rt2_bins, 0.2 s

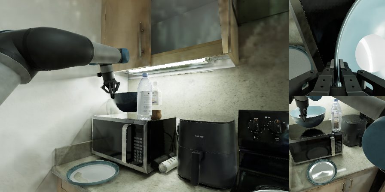R 754 302 416, 35 -2 -93, 81 -50 32, 6. Camera -25 -314 368, 89 45 5, 45 -89 1

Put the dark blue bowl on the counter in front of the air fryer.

0 95 131 143 129 131 141 255
